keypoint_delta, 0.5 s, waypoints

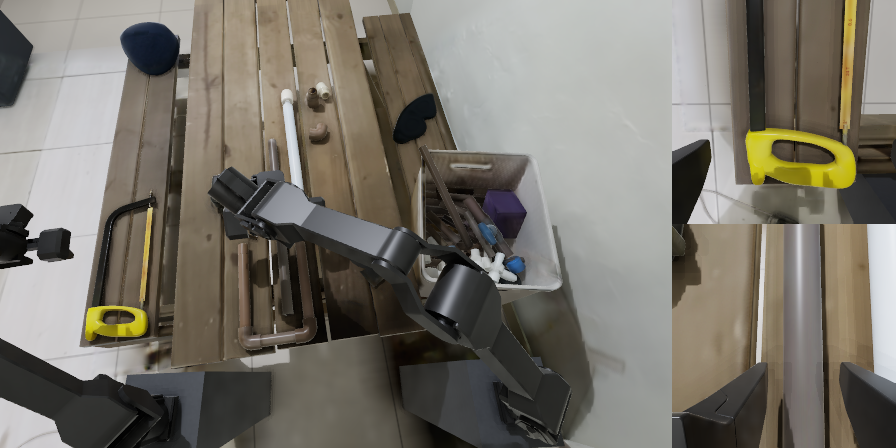R -118 622 297, -13 88 47, 99 6 16, 32. L -620 682 225, 2 99 10, 99 -3 14, 84. Camera 655, 0 91 41, 100 0 0

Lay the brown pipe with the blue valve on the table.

R568435501507505498517509479 L500500500505500500496500499
